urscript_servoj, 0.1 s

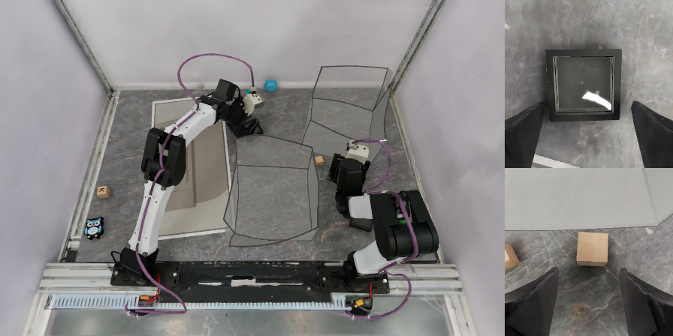R joints 7 88 21 39 21 9, 355 -317 35, 86 -26 -45, -27 -96 3, 60. L joints -22 142 120 -34 26 30, 518 29 32, 29 -60 -75, -88 -48 5, 85. Camera -167 -24 966, 49 2 -87, 3 -100 -1
servoj([0.1182, 1.5431, 0.3680, 0.6756, 0.3713, 0.1496]) # right
rq_move(76) # right
servoj([-0.3914, 2.4770, 2.1019, -0.6001, 0.4563, 0.5238]) # left
rq_move(0) # left

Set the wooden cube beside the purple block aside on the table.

servoj([0.1001, 1.6686, 0.3772, 0.8684, 0.3848, 0.1549]) # right
servoj([-0.4016, 2.4883, 2.1015, -0.5332, 0.4447, 0.5082]) # left
